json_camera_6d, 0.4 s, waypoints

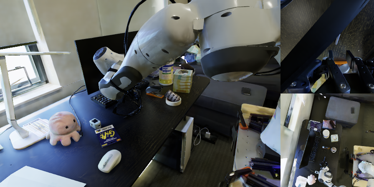R -29 25 888, 37 53 77, -80 -23 55, 32. Camera 521, -6 -89 -45
{"arm": {"position": [-0.029, 0.025, 0.888], "rotation": [-0.469, 0.817, -0.336, -0.802, -0.235, 0.548], "gripper": 0.032}}

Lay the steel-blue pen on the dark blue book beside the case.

{"arm": {"position": [-0.068, 0.058, 0.864], "rotation": [-0.506, 0.817, -0.276, -0.747, -0.254, 0.614], "gripper": 0.033}}
